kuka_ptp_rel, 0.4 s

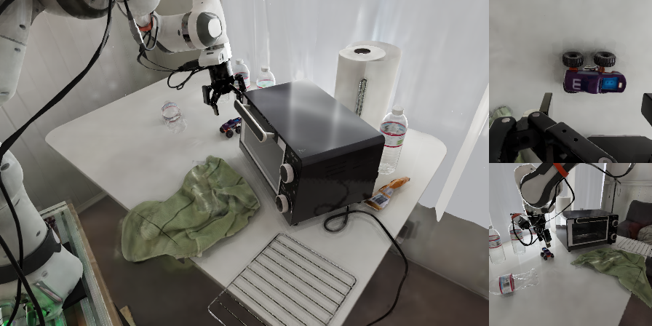R joints 22 39 3 -90 -15 124 126, 628 254 83, -1 -18 -98, 100 -1 0, 87. Camera 159 -572 608, 41 67 -62, 82 -57 -7

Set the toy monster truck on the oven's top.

PTP_REL {A1 0.03, A2 1.86, A3 -0.50, A4 0.24, A5 0.03, A6 1.33, A7 0.41}
